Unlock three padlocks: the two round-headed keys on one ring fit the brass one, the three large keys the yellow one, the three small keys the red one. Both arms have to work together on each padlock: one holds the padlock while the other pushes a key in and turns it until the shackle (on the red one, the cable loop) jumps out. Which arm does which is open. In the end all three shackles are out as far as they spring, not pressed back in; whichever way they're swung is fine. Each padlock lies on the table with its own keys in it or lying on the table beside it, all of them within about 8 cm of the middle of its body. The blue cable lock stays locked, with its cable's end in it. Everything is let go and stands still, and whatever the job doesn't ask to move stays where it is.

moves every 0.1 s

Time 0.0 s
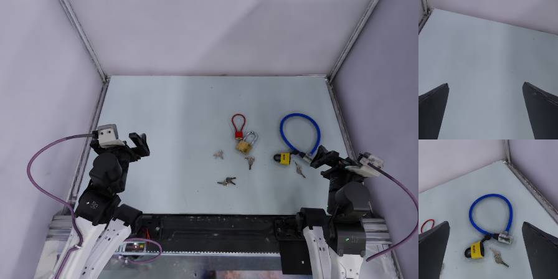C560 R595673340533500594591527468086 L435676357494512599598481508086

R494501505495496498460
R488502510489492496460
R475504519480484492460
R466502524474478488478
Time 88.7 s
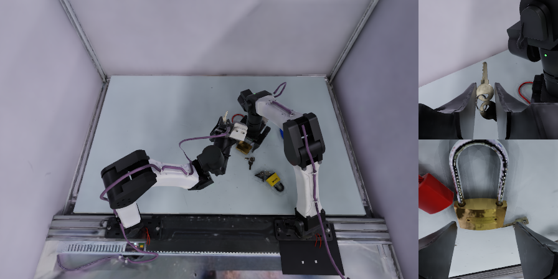C560 R538739380503600495582495443068 L513683379522484596592536485020

R499510505
R499509505
R498507506
R499505506
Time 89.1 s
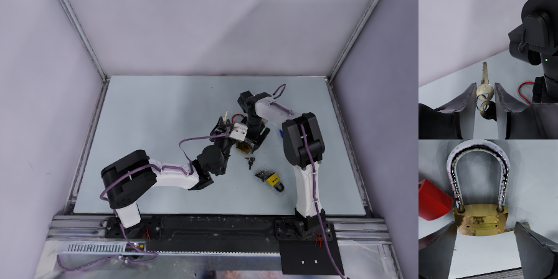C560 R538741380502600495582495443068 L513683379522484596592536485020

R499504506
R499503505
R499502505
R499502504
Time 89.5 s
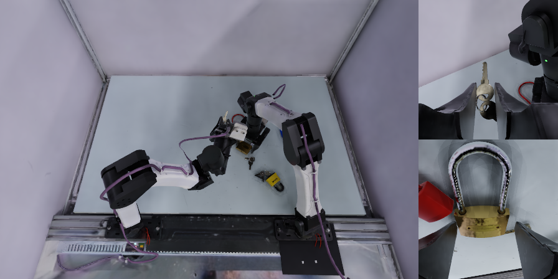C560 R538741381502600496582496443068 L513683379522484596592536485020

R499502504
R499502504
R500501503
R500500502
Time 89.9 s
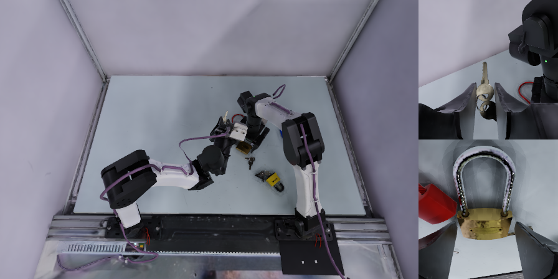C560 R537742382502600497582497443068 L513683379522484596592536485020

hold
hold
hold
R501500500500500499460
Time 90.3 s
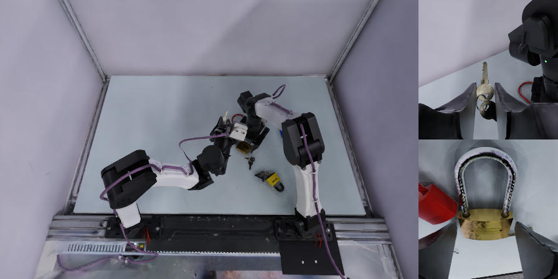C560 R537742382502600498582497443063 L513683379522484596592536485020

R501500500500500499460
R501500500500500499460
R501500500500500499460
R501500500500500499460
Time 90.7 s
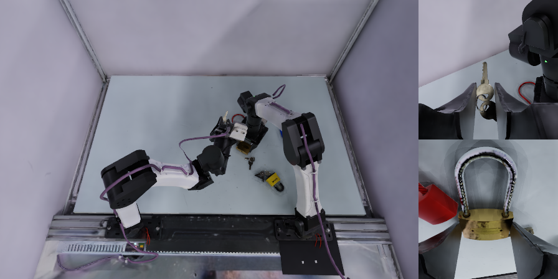C560 R537742382502600498582497443057 L513683379522484596592535485020

R501500500500500499460
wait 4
R501490500 L500499494498503495490
R501481501 L500498487495506489490
R498463499503498504490 L499496476490511478490
R494446497506497510490 L497494465486515470490
R487431492511493520490 L496495458482518463490
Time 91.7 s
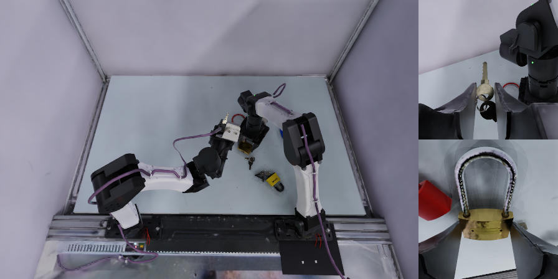C560 R538739381503600497583496444057 L513680373527485595596515475020

R482416488517490528490 L497499457480520461490
R477411481521486537490 L499507458478521462490
R472415478524483542490 L500513457478521463490
R466421479525481546490 L502514456477522463490
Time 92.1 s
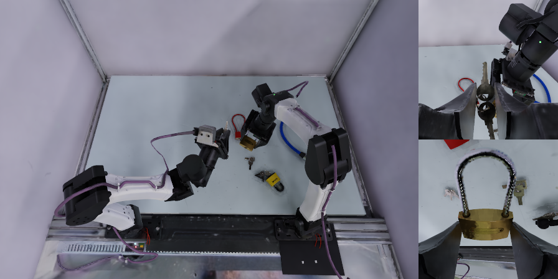C560 R537718374477597512585525453057 L513675361540487591586472458020

R463424481526479548490 L502512456477522463490
R461421483528478550490 L501510456477521462490
R460416483530477551490 L500508456478521462490
R460411482532477552490 L500507456478521461490
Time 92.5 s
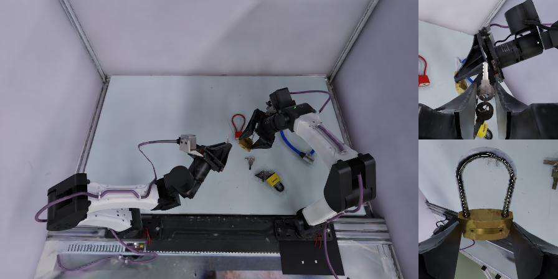C560 R531704367443579523574561471057 L513675348553486584559435452020

R461407480533476552490 L500504457478521460490
R463407479533476551490 L499498461479520460490
R466406477532475550490 L498493465481518461490
R471409476530476547490 L497490477484515465490
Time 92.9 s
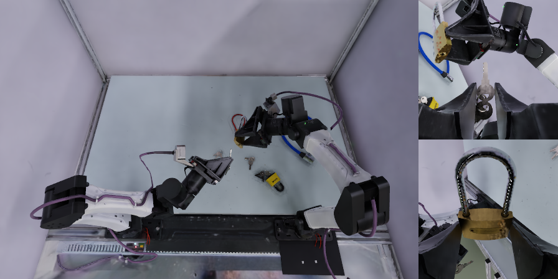C560 R523688363416546528547588496057 L514675336562481576524412459020

R475412474530477543490 L496488486486513469490
R482421475527480536490 L498490499489510477490
R487429476525482529490 L499493508492508484490
R492441478521485521490 L499497515495505491490
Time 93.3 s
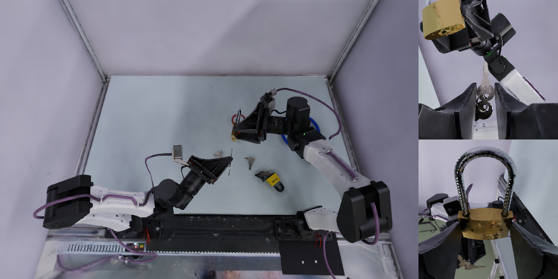C560 R519676362405517525521597511057 L514671336563475573500406467020

R495453478518487514490 L500498515497504495490
R497463479515489510490 L501498508498504497490
R497471479513490507490 L502497502499504498490
R498473480513491506490 L502499499499503499490
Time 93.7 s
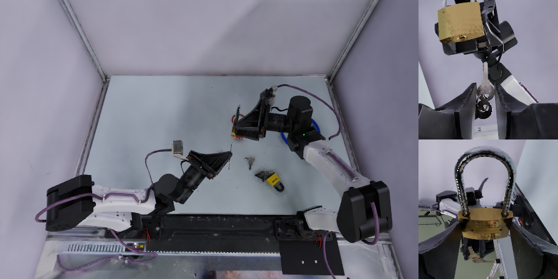C560 R518671361403511523515598515057 L514670338564474572496405469020

R498475481512491506490
R498477482512492505490
R499482487510494504490
R499490494507496503490 L500501501
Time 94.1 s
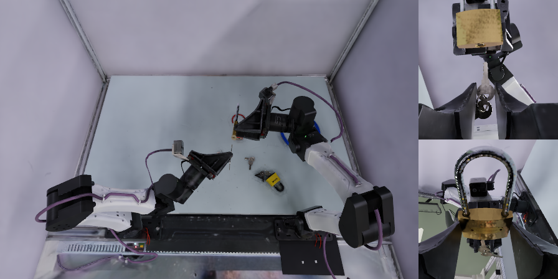C560 R517666356402505517510597524057 L515670338564473572495405469020

R500496500504499501490 L500502502
R500501503
R500503505
R500503505
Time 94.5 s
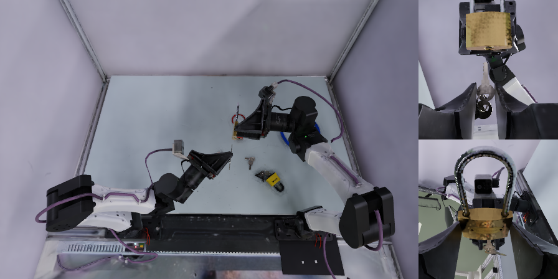C560 R517664355401503515507596528057 L515670338565474572496405469019

R500503505
R500503505
R500503505
R500503504
R500502503
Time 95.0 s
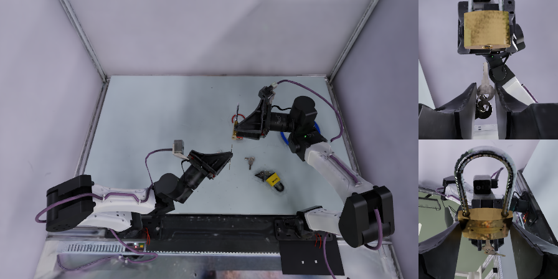C560 R517665356401503515507596527057 L515670338565474572496405469019

R500501502
hold
hold
hold
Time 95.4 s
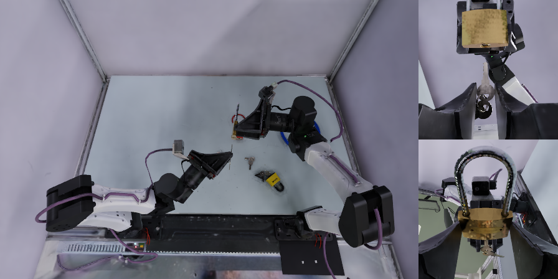C560 R517665356401504516508596527057 L515670338565474572496405469019

hold
hold
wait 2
L500498503500500499490
L501497507500500497490
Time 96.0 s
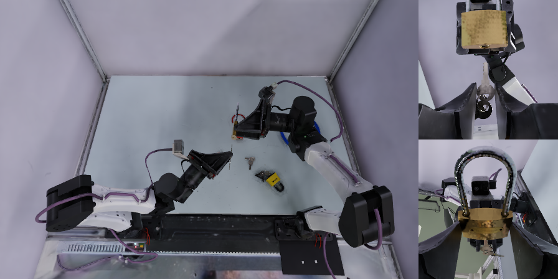C560 R517665356401504516508596527057 L515670339564474572496405469019

L501497506
L503498506499501497490
L504497504499501496490
L503495504500501495490
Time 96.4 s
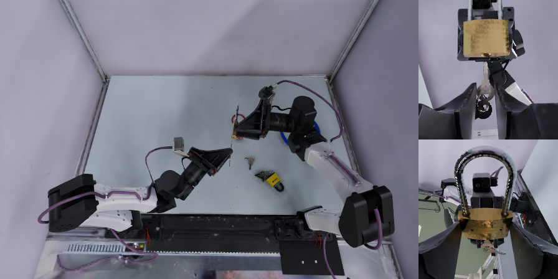C560 R517665356401504516508596527057 L515670341563474573495405470019

L503496505500501495490
L503496506500502494490
L502494505500502494490
L502494502500502495490
